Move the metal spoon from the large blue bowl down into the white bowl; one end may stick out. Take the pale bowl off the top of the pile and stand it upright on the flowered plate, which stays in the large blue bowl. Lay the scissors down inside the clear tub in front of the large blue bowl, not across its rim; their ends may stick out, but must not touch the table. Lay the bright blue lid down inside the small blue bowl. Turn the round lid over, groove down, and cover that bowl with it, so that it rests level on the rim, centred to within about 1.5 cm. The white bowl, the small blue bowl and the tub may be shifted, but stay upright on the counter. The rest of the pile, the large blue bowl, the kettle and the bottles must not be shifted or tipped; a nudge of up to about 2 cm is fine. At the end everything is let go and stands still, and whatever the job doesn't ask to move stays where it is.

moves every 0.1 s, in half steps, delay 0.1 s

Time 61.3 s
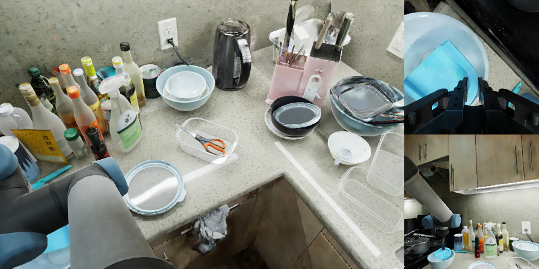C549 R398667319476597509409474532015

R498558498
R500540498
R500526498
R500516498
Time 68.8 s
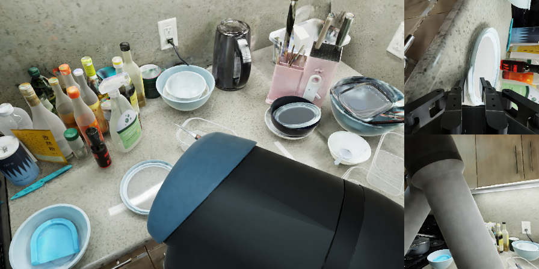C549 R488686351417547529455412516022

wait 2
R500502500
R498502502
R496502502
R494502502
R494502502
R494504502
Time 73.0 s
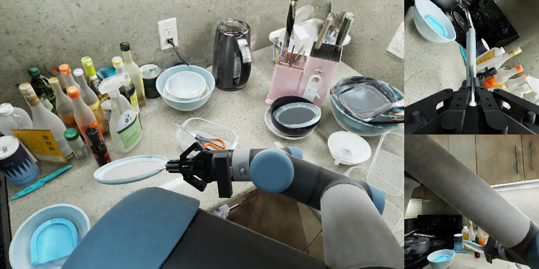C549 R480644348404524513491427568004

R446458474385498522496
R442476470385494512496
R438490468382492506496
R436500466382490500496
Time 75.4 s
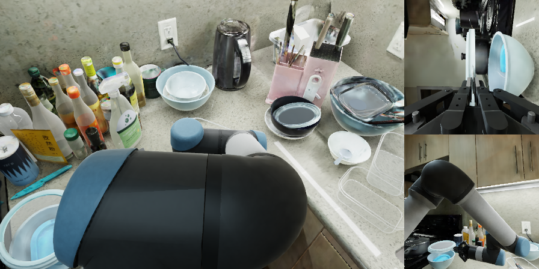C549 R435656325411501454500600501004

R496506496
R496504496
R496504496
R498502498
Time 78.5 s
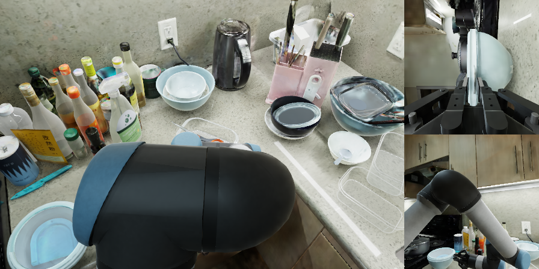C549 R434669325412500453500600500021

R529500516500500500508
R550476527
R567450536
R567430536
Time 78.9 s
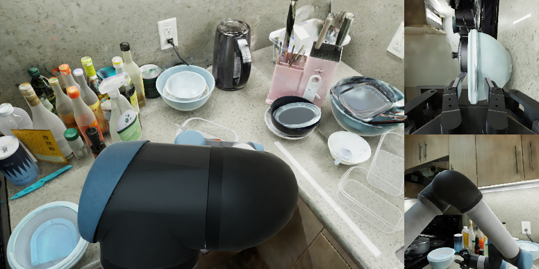C549 R438668327412500452500600500036

R564416534
R550422529
R540432521
R527452514
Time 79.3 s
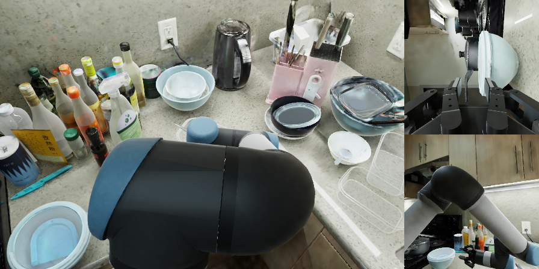C549 R445659331412500452500600499036

R517468509
R508482505
R504488504
R502494502
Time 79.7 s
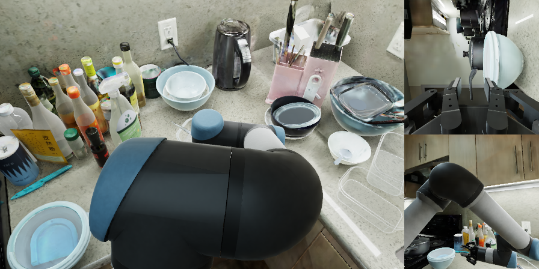C549 R447655332412500452500600499036

hold
hold
hold
hold
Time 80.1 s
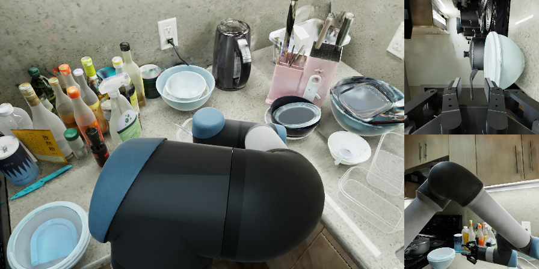C549 R447655332412500453500600500036

hold
hold
hold
hold
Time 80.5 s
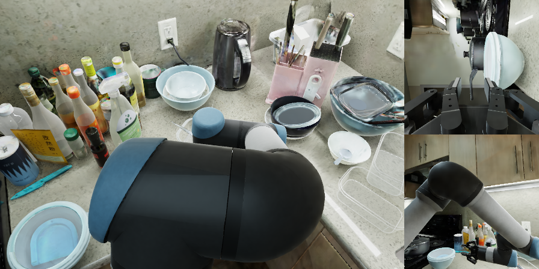C549 R447655332412500453500600500036

hold
hold
hold
hold
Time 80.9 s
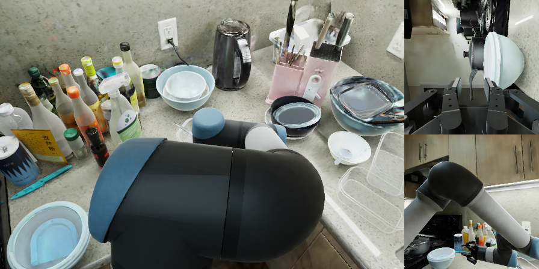C549 R447655332412500453500600500036

hold
hold
hold
hold
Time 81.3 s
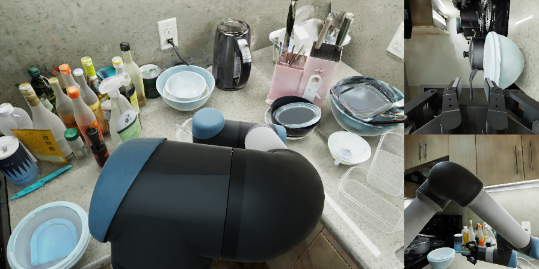C549 R447655332412500453500600500036

done
